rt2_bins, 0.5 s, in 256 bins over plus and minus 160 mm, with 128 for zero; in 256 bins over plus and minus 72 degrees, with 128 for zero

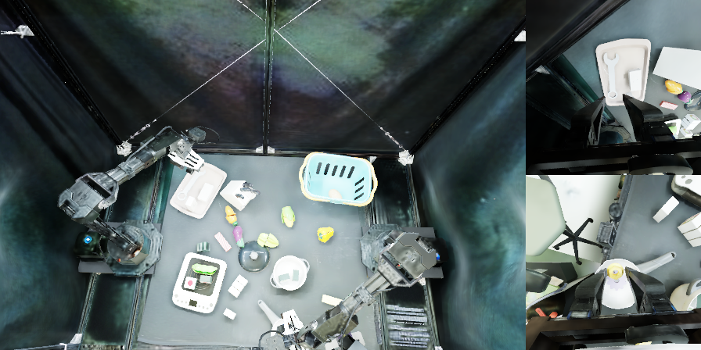R -298 -67 61, -16 47 -87, 96 29 -2, 33. L 271 282 127, 0 0 -100, -48 -88 0, 32. Camera -242 4 1248, 41 0 -91, 1 -100 1

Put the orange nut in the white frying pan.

0 127 127 113 128 128 129 255 128 128 128 128 128 128 121
